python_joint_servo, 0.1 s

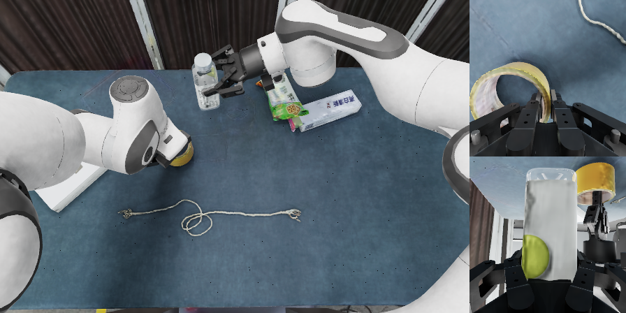R joints -36 61 60 -96 26 126 23, 615 71 189, -21 92 -34, -98 -22 0, 53. L joints 11 15 -17 -143 11 156 67, 464 185 51, -1 0 -100, -80 61 1, 9. Camera 134 -10 883, 37 1 -93, 1 -100 0
right.servo_j([-0.627, 1.062, 1.041, -1.676, 0.455, 2.207, 0.397])
right.gripper.move(0.053)
left.servo_j([0.189, 0.262, -0.300, -2.490, 0.185, 2.725, 1.164])
left.gripper.move(0.009)

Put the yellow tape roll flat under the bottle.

right.gripper.move(0.014)
left.servo_j([0.173, 0.289, -0.280, -2.487, 0.217, 2.753, 1.137])
left.gripper.move(0.000)
